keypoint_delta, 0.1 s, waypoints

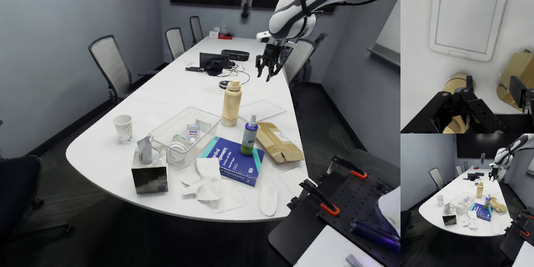R 337 330 973, -5 99 14, 67 14 -73, 49. Camera 597, 3 58 81, 100 -4 0

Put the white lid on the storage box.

R563556538499496506488500509
